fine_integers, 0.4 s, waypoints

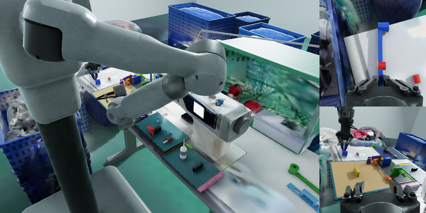R 318 69 123, 48 79 -37, 88 -42 23, 58. L 334 479 16, 6 22 -97, 97 -26 0, 10. Camera -124 -763 711, 50 65 -58, 80 -61 0
31847,6877,12298,-18473,-13748,-14412,5812,33440,47870,1618,-23752,-18160,-2697,977

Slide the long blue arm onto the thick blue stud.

31831,6863,12280,-18486,-13743,-14404,5776,33100,48705,4416,-23655,-18918,-2774,0
